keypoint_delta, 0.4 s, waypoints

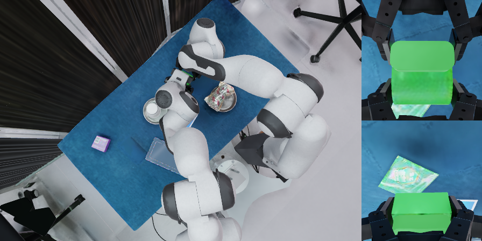R 25 1372 353, -20 90 -38, 88 0 -47, 58. L 4 1374 315, 22 90 39, 88 -1 -47, 58. Camera 1496, 0 99 10, 100 0 0

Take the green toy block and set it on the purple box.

R505489505474499510522499485 L498497496465501519535500481
